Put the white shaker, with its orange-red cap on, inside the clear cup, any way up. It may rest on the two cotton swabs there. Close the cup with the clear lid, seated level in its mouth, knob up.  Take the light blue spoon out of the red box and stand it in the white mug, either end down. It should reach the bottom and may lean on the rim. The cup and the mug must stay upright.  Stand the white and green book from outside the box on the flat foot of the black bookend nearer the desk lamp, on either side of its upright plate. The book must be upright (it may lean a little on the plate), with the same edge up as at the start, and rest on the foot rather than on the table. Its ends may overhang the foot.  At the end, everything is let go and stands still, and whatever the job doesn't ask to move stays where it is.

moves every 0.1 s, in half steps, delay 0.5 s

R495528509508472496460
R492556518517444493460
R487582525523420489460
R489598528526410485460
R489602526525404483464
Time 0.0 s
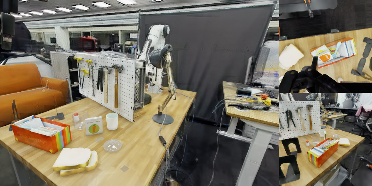C518 R385507372477597497422483560087e367435259

R491600527525402483474
R493596527523402482483
R494594530521400482493
R494594530519400481500
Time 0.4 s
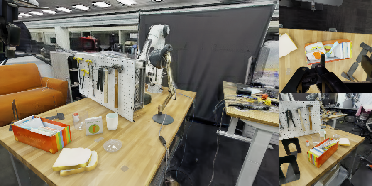C518 R383516375480598499407482531055e368435259

R494594532517400480500
R494594532515400480500
R494594532513400479500
R493594534512400477500
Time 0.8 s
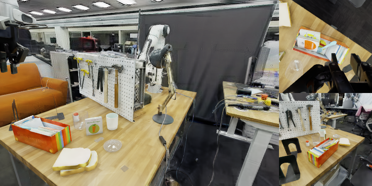C518 R380531379488599502402489482029e370434262

R492594535512400477500
R492594535510400476500
R492594535508400477500
R492594537504400476500
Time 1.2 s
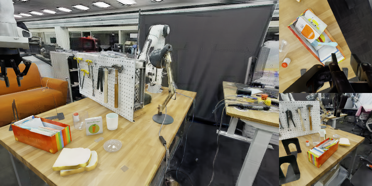C518 R378545383496600506423500436029e373434269

R489596539503400473500
R489596540501400473500
R485598539500400475500
R482598540498402474500
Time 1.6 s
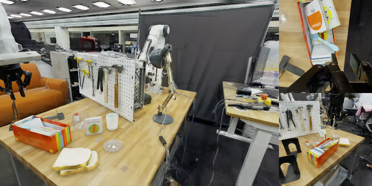C518 R376559387504599510464511407029e374434279

R481596544496402473500
R484590547494408473500
R488584549494412475500
R495572547495440484500
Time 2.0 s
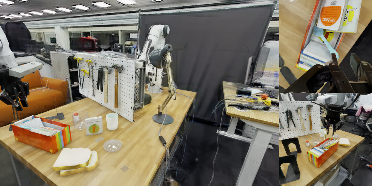C518 R375573390512598514515512402029e375435292

R501562542499466491500
R503540537501484496500
R503520530503492499500
R500506525
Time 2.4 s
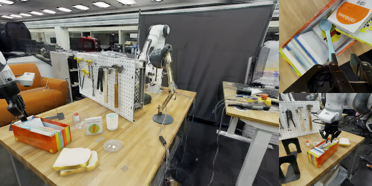C518 R372587393519597517559503420029e376440306

R499498521
R500494519
R501496517
R500496513
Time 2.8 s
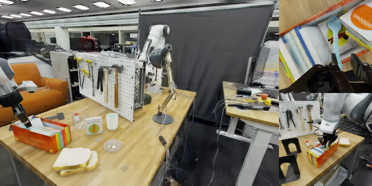C518 R373595396520597517570498429029e377444315

R499500508
hold
hold
hold
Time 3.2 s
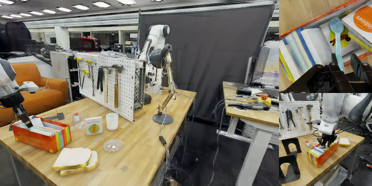C518 R373595397520596518571499429029e377445316

hold
hold
hold
hold
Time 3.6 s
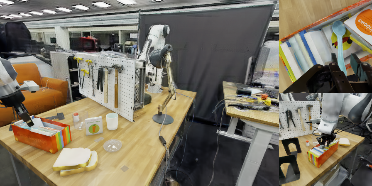C518 R373595398520596519571500429029e377445316

R504512501
R507524504
R508532507
R506534506
R504530508499502502500
R503526509
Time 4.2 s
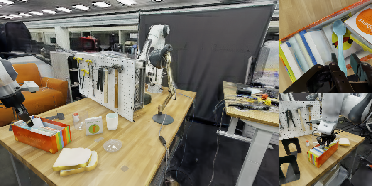C518 R373595398520596519571500429029e377445317

R503522509
R504520508
R502520507
R501514504
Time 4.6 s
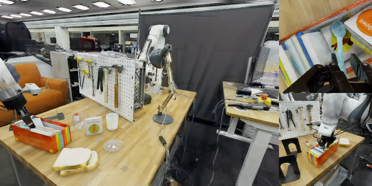C518 R374599399520596519571500429029e377447320

R501510504
R499504504
hold
hold
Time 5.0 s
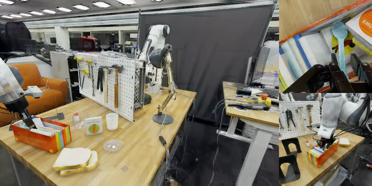C518 R375602399519596519570500429029e377449323

hold
hold
hold
hold
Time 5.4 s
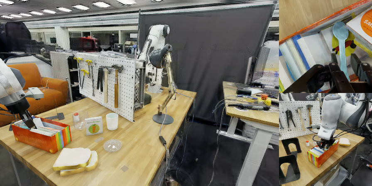C518 R375603400519596519570500429029e377450324

R500500500500502500471
R500500500500502500471
R500500500501502498474
R500500500501500498484
R500500500500500500489
R500500500500500500489
R503500499500500500489
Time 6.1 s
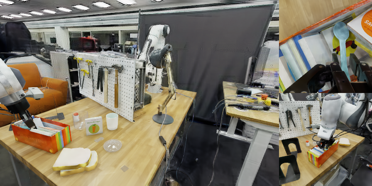C518 R374603400519596519570500428016e377450324

hold
hold
hold
hold
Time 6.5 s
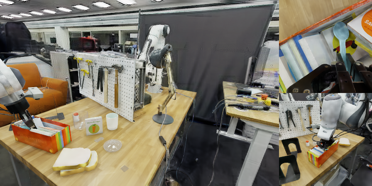C518 R375603400520596519570500428011e376449323

R492480491
R484458484
R472420472
R460382455
R465344440
R475320429
R513332437504518499490
R544356449511536506490
R579400472521558513490
R599438489525572519490
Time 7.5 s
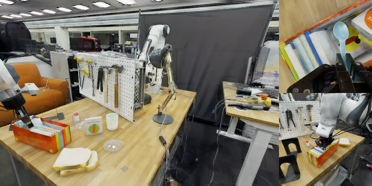C518 R368594400518596520569502428011e376445315

R614470511527582526490
R621490528530586531490
R628500541531586534490
R628506551532586536490
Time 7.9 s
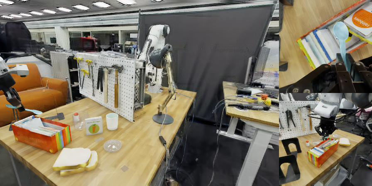C518 R370571398518595524558509419011e375437298

R628510560531586540490
R627510568530586542490
R627510574530584544490
R626510576530582544490
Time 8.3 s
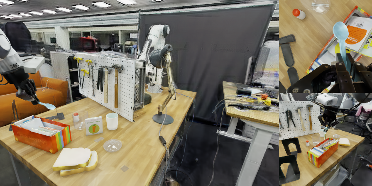C518 R388566402518593531518528406011e378436294

R628512579529582546490
R625512580529578546490
R627510580530576548490
R626510582529576552490
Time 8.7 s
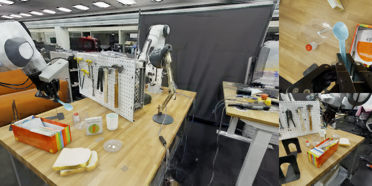C518 R408566410515591540470542415011e384438300

R628510585530576554490
R627508587531576559490
R622508589530574561490
R619508591532572561490
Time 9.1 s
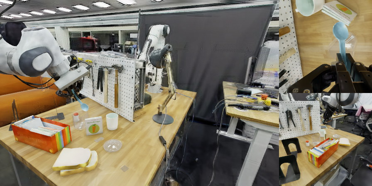C518 R428567420514587548429542444010e393442307

R596522578527560553490
R572538568521546545490
R536548550515528532490
R511550537510514520490
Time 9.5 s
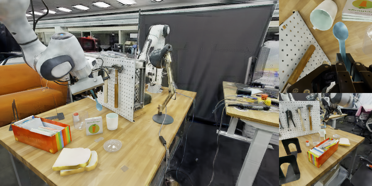C518 R449567429512583555405526482010e407450312

R497532527506506513490
R494514519506502508490
R492498516504502506490
R492488512
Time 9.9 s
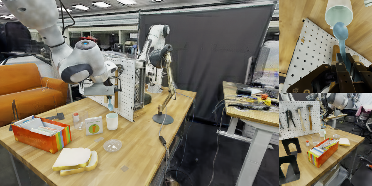C518 R463572437511579560401505511010e419458315

R491488509
R489490507
R490494505
R496496501
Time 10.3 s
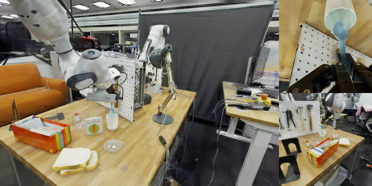C518 R464577439509579561401501513010e423464318

hold
hold
hold
hold
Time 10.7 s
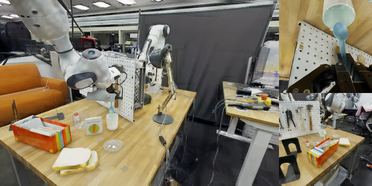C518 R463576440508578562401499514010e423464318

hold
hold
hold
hold
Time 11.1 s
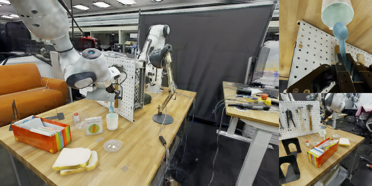C518 R463576440508578562401499514010e424464317

hold
hold
hold
hold
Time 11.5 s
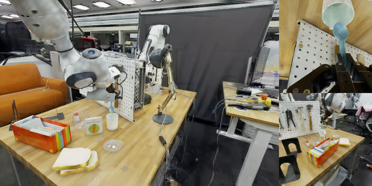C518 R463576440508578562401499514010e424464318

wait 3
R501522498
R503542497
R506560496
R509570499
R514572503
R514572509
R514566515506500496490
R515562520506500496490
R515552520506500496490
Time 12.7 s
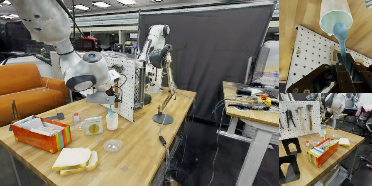C518 R462582438507579561401498513010e426467318

R516542520506500496490
R516524520506500496490
R515510520506500496490
R515500518506502496490
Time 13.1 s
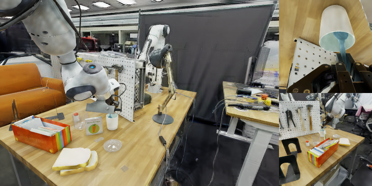C518 R462593437506580560401498513010e429473320

R514496515506502496490
R512496515506500496490
R511498512504500495490
R509500511
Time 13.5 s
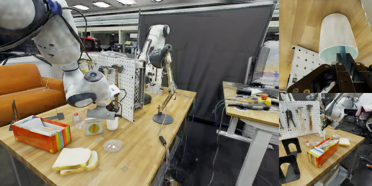C518 R462599438506580560401498513010e432478322

R508502507
R504502506
hold
hold
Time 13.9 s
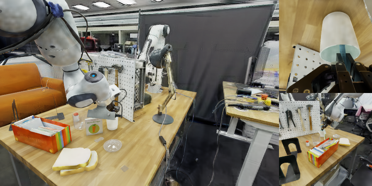C518 R463598439507579561401499513010e432479322

hold
hold
hold
hold
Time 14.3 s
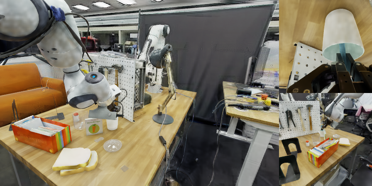C518 R464599440508578562401500513010e433480322

hold
hold
hold
R501498496
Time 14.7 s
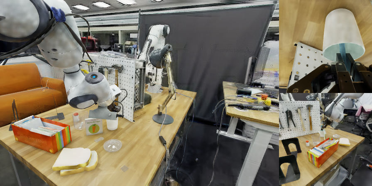C518 R464599440508578562401500513010e433480322

R501498496
R501498496
R501498496
R501498496
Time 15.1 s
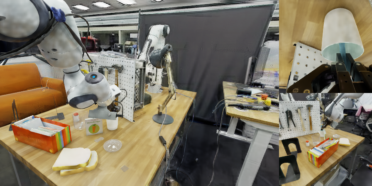C518 R463599440508578562401500513010e433480322

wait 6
R499502497
R497502497
R497502497
R497502497
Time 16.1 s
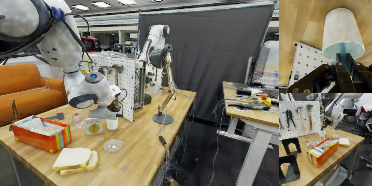C518 R464598440508578562401500513010e433480323

R497502497
R497502497500500500520
R499502497500500500520
R499500497500500500519
R501500498500500500509
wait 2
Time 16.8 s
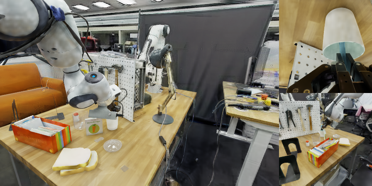C518 R464598440508578562401500513011e432480323

hold
hold
hold
hold
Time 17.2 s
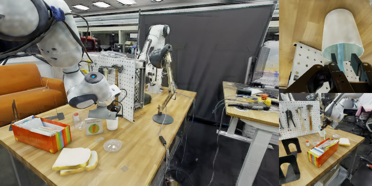C518 R463599440508578562401500513029e432480322

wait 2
R499476491
R497454484
R489416469
R480386458
R461384447494510511500
R442394439485518520500
R437428443472538535500
R437450454463552542500
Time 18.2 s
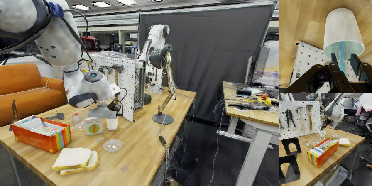C518 R465595438509578562401501514029e431475320

R441466468458566543500
R441474482458574543500
R439490488456578538500
R444506490454578535500
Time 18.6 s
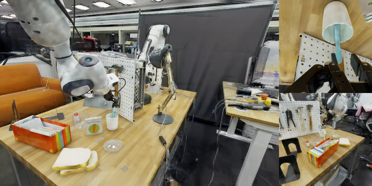C518 R460581431508581558403494522029e421462317

R454522493453580528500
R459530497450578523500
R461550502455570515500
R461568508459560509500
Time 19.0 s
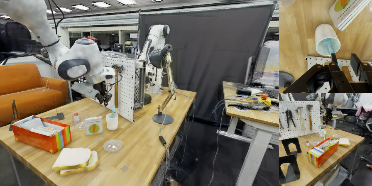C518 R452576425505593536419483556029e402452320

R470592515472536503500
R478608520481518500500
R489602521490504499500
R496590524494498498500
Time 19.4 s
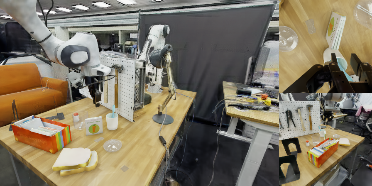C518 R445576420500599512453489587029e393452324

R499562529
R496540532
R493524534
R493518534
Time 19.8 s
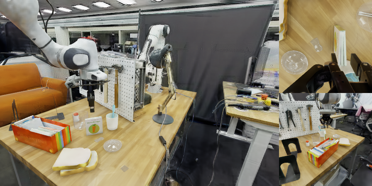C518 R440587418499600501469499595029e391457330

R491518533
R492520531
R491520527
R491518520
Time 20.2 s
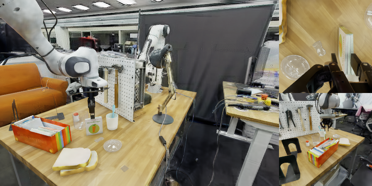C518 R441592417500600499469501595029e391460333

R494512513
R498504506
hold
R501494498
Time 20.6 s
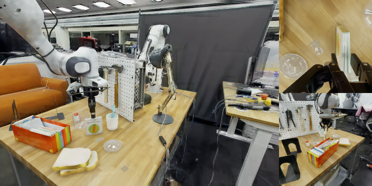C518 R441593420500600500468500595029e391461334

R499494496
R500494494
R500494494
R500494494
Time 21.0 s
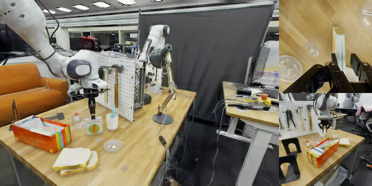C518 R440595422500600500468500595029e392463336

R500494494
R500496494
R500496494
R498496493
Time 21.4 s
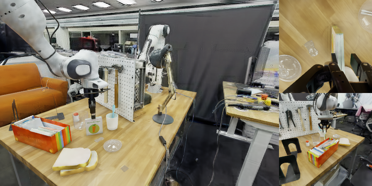C518 R440595422500600500467500594029e392464336

R498496493
R496496492
R496498492
R496500492
R497500495
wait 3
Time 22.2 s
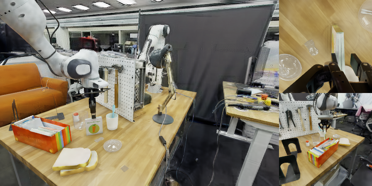C518 R441594422500600500467500594029e392463336

hold
R499506502500496500500
R499510502500490500500
R502516501500488500500
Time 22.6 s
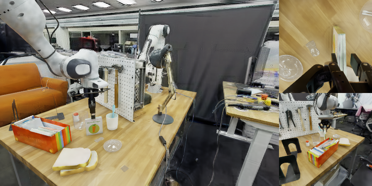C518 R440594421500600500467500594029e392463335

R501520503500490500500
R501524503
R502528507
R503530509
R504534512
R506536513
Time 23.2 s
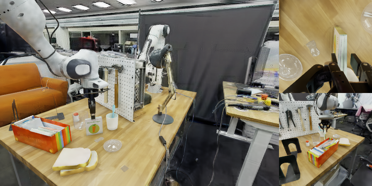C518 R440595420499600499463500593029e392463335

R508538515
R509532518
R509528518
R508522520
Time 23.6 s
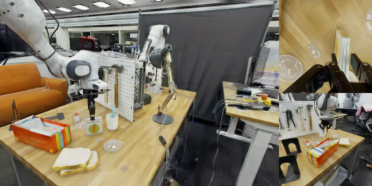C518 R440596419499600499461501592029e392463336

R508520520
R508518520
R508518520
R509518518
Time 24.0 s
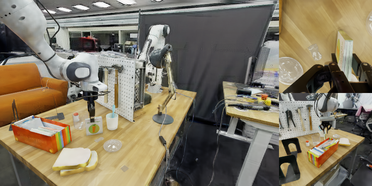C518 R439599419499600498461502592029e392464336

R508514515
R504508512
R503502509
R501498504
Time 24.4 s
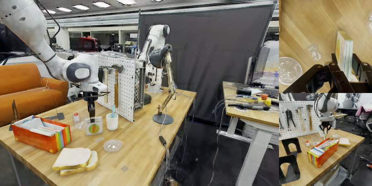C518 R440599419499600499461501592029e392465337

R499496502
R499496497
R499498497
R497498495
